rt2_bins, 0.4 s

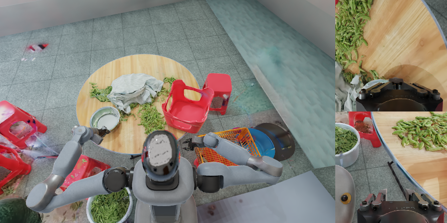R 333 -135 37, 20 55 -81, 98 -9 18, 38. L 404 407 149, 48 -23 -85, -66 54 -52, 0. Camera -191 -28 1330, 55 1 -84, 0 -100 -1

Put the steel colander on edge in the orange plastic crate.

0 128 128 128 128 127 128 161 131 158 129 127 127 132 144
